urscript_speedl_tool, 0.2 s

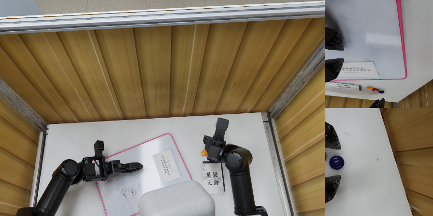R 234 1274 436, 15 86 49, 96 0 -29, 46. L -122 1284 304, 81 56 19, 54 -83 13, 13. Camera 1320, -1 90 43, 100 1 0

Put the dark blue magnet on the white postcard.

speedl(in_tool([-0.002, -0.006, -0.001, 0.00, 0.00, 0.00]), a=5) # right
rq_move(127) # right
speedl(in_tool([0.001, -0.002, -0.005, 0.00, 0.00, 0.00]), a=5) # left
rq_move(215) # left
